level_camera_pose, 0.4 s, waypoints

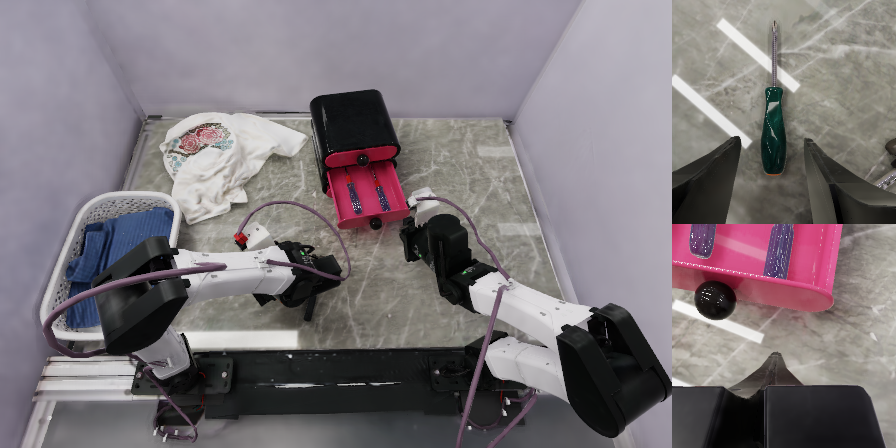R 173 767 419, -34 47 81, 92 -2 40, 0. L -141 786 318, -51 65 56, 74 1 67, 52. Camera 860, 2 86 50, 100 -2 0
R543692355466547581592498540000 L465697330449565556574501567052

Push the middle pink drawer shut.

R538689372461540583591499542000 L464697329448564556574501567053
